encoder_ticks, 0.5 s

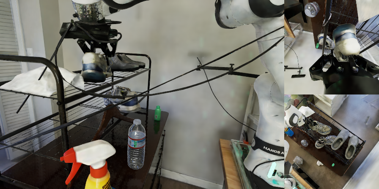R joints 18 24 12 -73 -38 88 105, 650 163 389, 15 -51 -85, 96 28 0, 41. Camera 293 682 443, 33 -90 -28, -93 -35 5
2249,2315,2190,1223,1619,3047,3248,41

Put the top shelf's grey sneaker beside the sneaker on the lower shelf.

2245,2302,2191,1220,1625,3042,3235,0
